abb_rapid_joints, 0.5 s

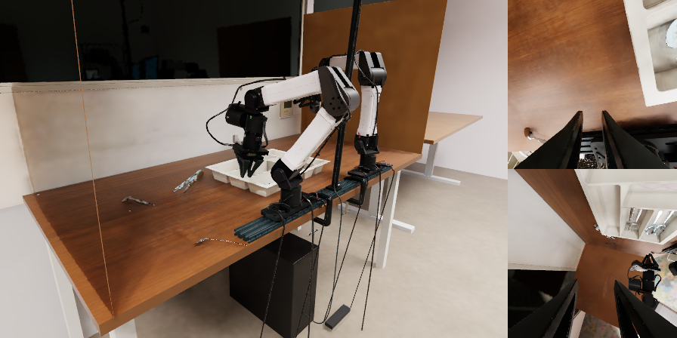R joints -15 90 88 -77 -56 83, 333 -196 286, 32 78 -55, -94 20 -27, 41. L joints 11 53 40 -67 -6 28, 148 296 109, 12 13 -98, -27 -95 -16, 23. Camera -530 913 428, 69 -66 -31, -69 -72 0
T_ROB_R: MoveAbsJ [-15.5,90.4,88.3,-76.9,-56.0,83.2], vmax, fine, tool0;
T_ROB_R: g_MoveTo 41.5;
T_ROB_L: MoveAbsJ [10.9,53.1,39.5,-66.9,-6.2,28.3], vmax, fine, tool0;
T_ROB_L: g_MoveTo 22.6;

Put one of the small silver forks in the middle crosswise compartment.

T_ROB_R: g_MoveTo 42.5;
T_ROB_L: MoveAbsJ [40.3,47.0,36.0,-66.4,0.0,43.2], vmax, fine, tool0;
T_ROB_L: g_MoveTo 22.4;
